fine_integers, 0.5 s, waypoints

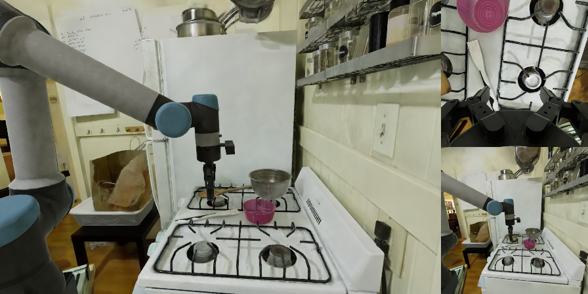R 456 158 146, 1 0 -100, -17 -98 0, 85. Camera 372 -487 429, 18 96 -21, 98 -19 -4
45607,15795,14576,-31287,2733,-143,8497

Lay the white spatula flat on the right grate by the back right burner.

45054,25872,4952,-31436,-1158,-11,8497
